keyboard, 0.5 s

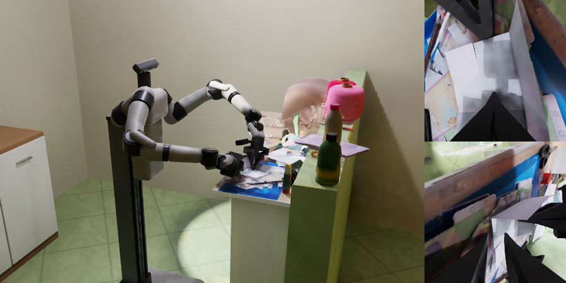R 116 721 1599, 45 66 60, 41 -75 52, 20. L 178 729 1663, -19 81 -55, -61 34 72, 0. Camera 754, 0 34 94, 100 0 0

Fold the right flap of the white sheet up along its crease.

R> d5 f4 w3 L> f3 s2
